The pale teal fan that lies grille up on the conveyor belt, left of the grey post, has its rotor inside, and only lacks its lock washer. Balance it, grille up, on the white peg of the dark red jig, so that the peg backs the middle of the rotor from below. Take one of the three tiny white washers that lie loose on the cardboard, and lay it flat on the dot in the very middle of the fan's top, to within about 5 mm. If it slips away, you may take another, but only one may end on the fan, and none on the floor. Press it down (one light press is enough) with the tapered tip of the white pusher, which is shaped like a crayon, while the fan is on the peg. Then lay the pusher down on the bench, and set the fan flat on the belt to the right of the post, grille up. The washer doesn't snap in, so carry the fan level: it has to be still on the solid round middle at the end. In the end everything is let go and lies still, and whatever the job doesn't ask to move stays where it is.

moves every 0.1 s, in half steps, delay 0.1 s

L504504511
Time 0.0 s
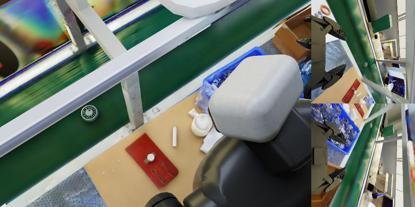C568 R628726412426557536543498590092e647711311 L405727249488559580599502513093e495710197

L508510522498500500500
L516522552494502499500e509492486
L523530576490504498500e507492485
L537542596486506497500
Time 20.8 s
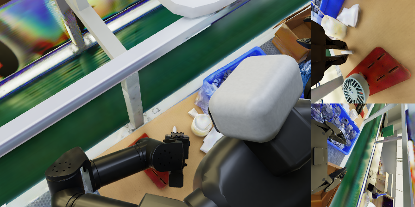C568 R628726412426557536543498590092e647711311 L519781327501591542400499504014e449685264

hold
hold
hold
L501496496497494493500
L501490496496490489500
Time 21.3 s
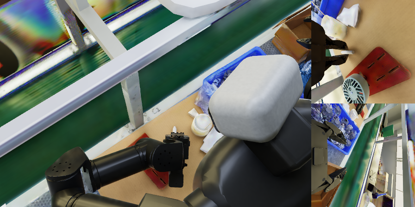C568 R628726412426557536543498590092e647711311 L520781327502591542400500504014e449685263

L499474496490478480500
L498458502488468469500
L494444509487460463500
L493442505486456458500
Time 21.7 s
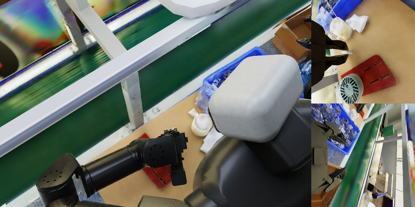C568 R628726412426557536543498590092e647711311 L520776325512593534403518484014e446683258

L494438507487454456500
L491440504484454458500
L489442504484454458500
L487446501484454458500e494492433
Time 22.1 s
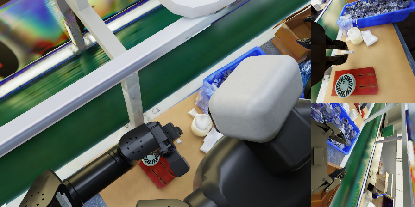C568 R628726412426557536543498590092e647711311 L520765324531590529424542450014e442679246

L484452497484454458500e496492430
L483454494485454456500
L476462489482454457500
L472468486482454459500
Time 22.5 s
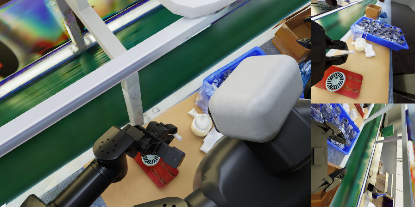C568 R628726412426557536543498590092e647711311 L518755322550581531463553424014e441676232

L469474481482454459500
L468478477482454457500
L461486473482454457500
L457492471482456459500
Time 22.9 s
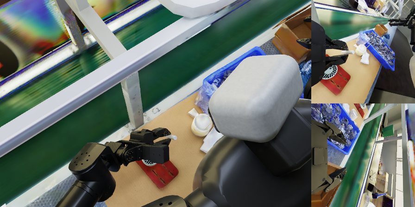C568 R628726412426557536543498590092e647711311 L513750318563566540508546412014e442671219

L454496466480456459500
L454500464480454457500
L454504464482456459500
L459504463482460461500
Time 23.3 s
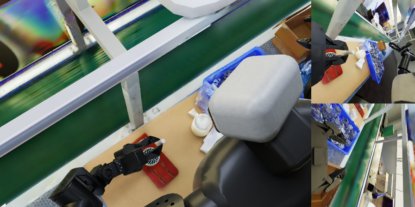C568 R628726412426557536543498590092e647711311 L505748312567551554549524416014e444665209

L467504471484466470500
L474504476486474477500
L485498485493484484500
L490500490496490491500
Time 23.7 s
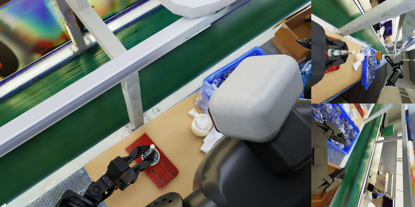C568 R628726412426557536543498590092e647711311 L498748307563543564570503429014e446662204

L495498495499494496500
L498500500
hold
hold
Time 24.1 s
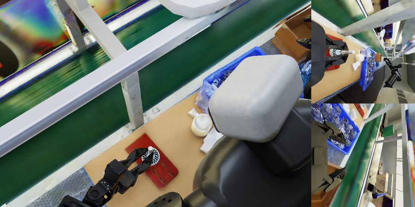C568 R628726412426557536543498590092e647711311 L497748305562542566573500431014e447662203

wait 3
L500508502
L498520502
L498526498
L501526496
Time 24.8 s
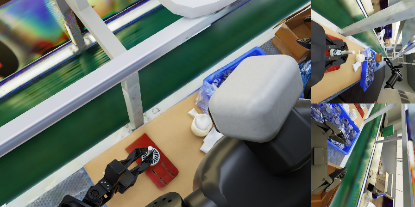C568 R628726412426557536543498590092e647711311 L497751306562542566573501431014e446663204

L500520498
L500514498
L498510498
L499510496
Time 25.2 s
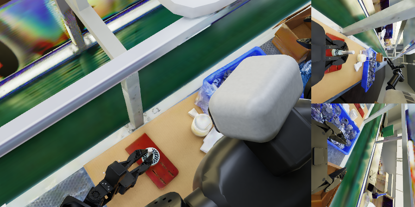C568 R628726412426557536543498590092e647711311 L497754306562542566573501431014e446666205

L499506496
hold
hold
hold
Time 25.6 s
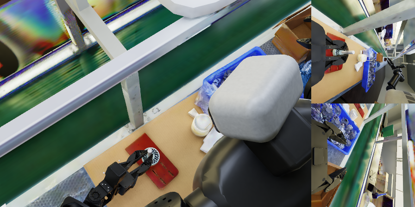C568 R628726412426557536543498590092e647711311 L497755305562542566573501431014e446666206

L500504498
L500506498
L500504498
L500504498
L500504498
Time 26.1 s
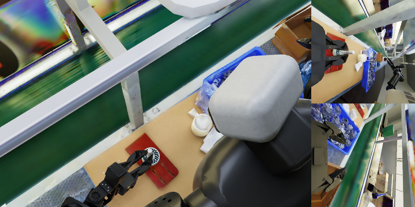C568 R628726412426557536543498590092e647711311 L497755305562542566572501431014e446666206

L500504498
L500504498
L500504498
L498504498
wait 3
L498504498
L497506495
L499506496
L499506496
L498506498
L498504498
L499504496
L499504496
L498504498
L498504498
L499504496
L498504498
L498504498
L498504498
L498504498
R489500492500498500500 L500492500
R479502483500494500500 L501480504
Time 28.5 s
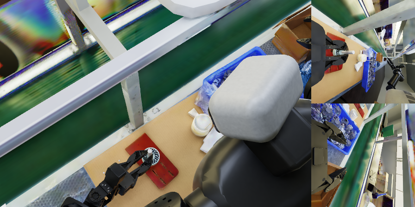C568 R628726411426557536543498590092e647711310 L497755305562542566573501431013e446666206

R455504460500488498500e517488459 L500468508498502502500
R435506441499484496500e522484443 L500458512499504504500
R418514422497478493500 L484466497497512522500
R403510414499474496500 L468482477492520537500
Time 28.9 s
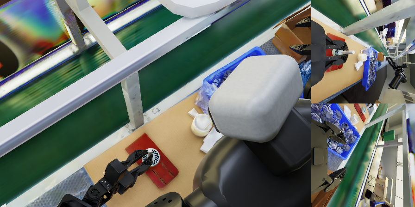C568 R617727403424558530534497594092e649709303 L496753304562548562570501429013e447662203

R398508411499474496500e513480439 L456486468490524547500
R398508411499474496500e526468442 L452488463487526552500
R401514406497474495500 L454490464487526554500
R401512408499474496500 L458490465489528553500
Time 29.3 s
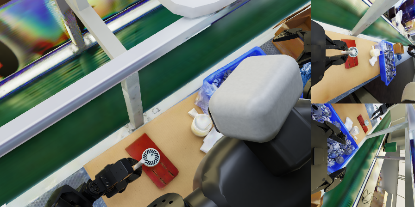C568 R597728386422560516517496599092e651706293 L486754294549575544554513417013e449652198

R398508409499474496500e525468470 L464498466487528550500
R398508409499474496500e534464483 L468506469485528552500
R402512404499472494500 L477516473485530550500
R399512407499474496500 L488526477486530548500
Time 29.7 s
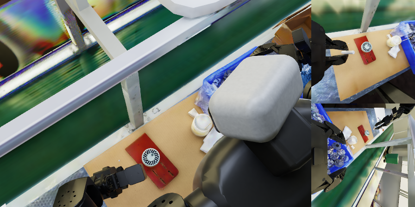C568 R576730368422563502499496600092e654702288 L475757285520595526529519406013e449651197

R398514409498474498500 L496540479484528548500
R398516409498472498500 L508552481482528545500
R398520409499472496500e515502564 L514560482483528543500
R396520413499472496500 L508568481480526545500e521634547
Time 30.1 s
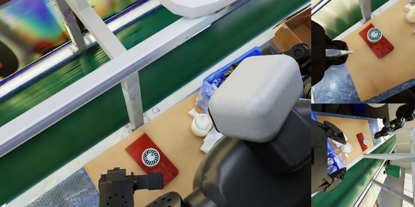C568 R556733351425566488482496598092e656701293 L469765281486598513504514401013e447665205

R398526411498470498500 L510566484482522539500e529618539
R398528413500470498500 L509558488485518534500e530594533
R399536416498472498500 L508542491492512521500
R399536418500472498500 L505528497496508511500
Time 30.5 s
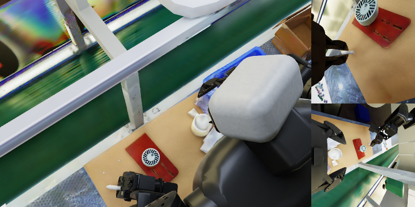C568 R536740334431568475464498593092e652706312 L468776278461592507487502401013e451685212

R400544420500472498500 L502518498497504504500
R400546422500472498500 L502516502
R407546427501476496500 L501508504500502500522
R412542433501476496500 L503500505500502500522
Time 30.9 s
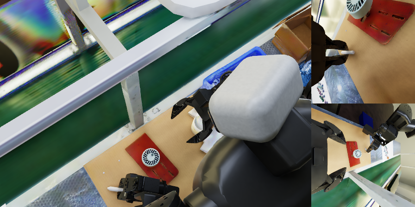C568 R516749319438569463447499585092e635715326 L468780277458591506485500401015e452688214

R428534444500480498500 L504498503500500500517
R443528458500484498500e432518502 L502498502500500500506
R463520472500490498500 L501498504
R477512483500494500500 L501498504
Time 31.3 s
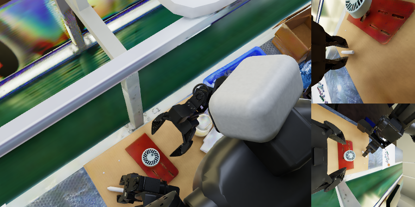C568 R503756309445571455437500578092e620720329 L469781277458590506485499401034e452689214

R489506492 L501498504
R496502497 L501498504
L501498504
hold
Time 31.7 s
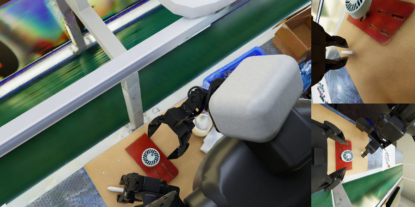C568 R501757307446571454436500576092e617720329 L469781278458590506485499401034e452689214

hold
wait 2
R493510494 L498490500
R488520489 L494478501
R483534482500500498491 L484454501
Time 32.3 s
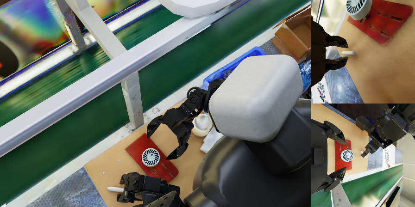C568 R500758307446570455436499576092e616721328 L469779278458591506485500401034e452688214

R480544479500500498491 L479436502
R485542483498500500489 L478434506
R492538490498500500493 L480440506
R497532493498500498494 L485458503
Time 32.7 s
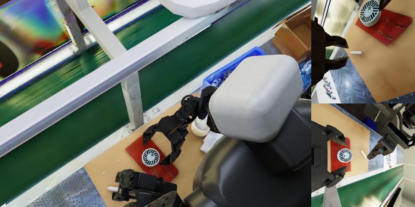C568 R496766303446570454435499576082e614722326 L466768278458591506485499401034e449681212

R499524496 L489474502
R501512496500500500474 L494490499
R503504496500500500476 L496496499
R502502498500500500481
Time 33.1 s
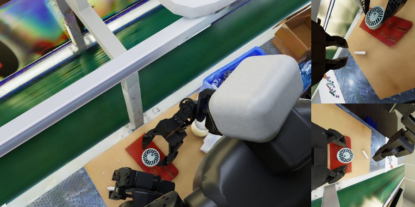C568 R495770303446571454435500576069e614722325 L464763279458591506485500401034e448678210

R502502498500500500492
R502502498500500500492
R502502498498500498492
hold
hold
